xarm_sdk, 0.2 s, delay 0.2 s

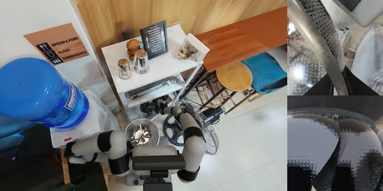R 527 -100 -547, 79 -3 -61, 4 100 1, 55. L 95 155 -544, 35 -21 -91, -53 76 -38, 12. Camera 36 56 680, 36 -2 -93, -3 -100 1
right.set_servo_cartesian([527.2, -100.2, -546.6, 178.8, 52.5, 176.6])
right.set_gripper_position(517)
left.set_servo_cartesian([95.1, 155.2, -544.3, -157.7, 9.0, -141.6])
left.set_gripper_position(111)

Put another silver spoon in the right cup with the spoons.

right.set_servo_cartesian([476.8, -97.2, -528.8, 178.4, 38.4, 177.4])
right.set_gripper_position(533)
left.set_servo_cartesian([96.7, 152.8, -543.6, -157.3, 9.1, -141.8])
left.set_gripper_position(0)
